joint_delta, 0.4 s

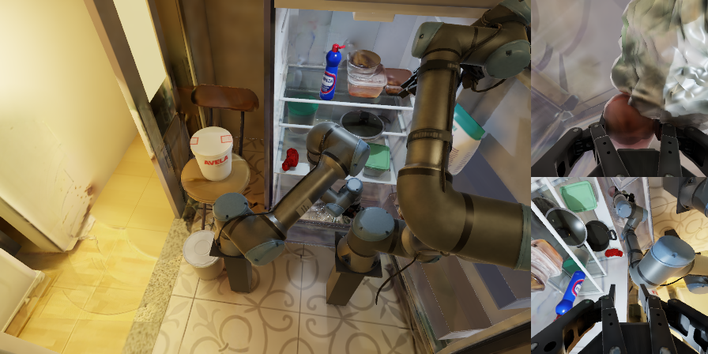R joints -99 -63 -91 -106 120 99, 298 -271 859, 21 47 -86, -95 29 -7, 36. L joints -131 -161 -99 5 90 -194, 398 -294 50, 20 -18 -96, 48 88 -6, 61. Camera -538 38 1384, 64 9 -77, 14 -99 0

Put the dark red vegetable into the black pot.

L528555429452528474460
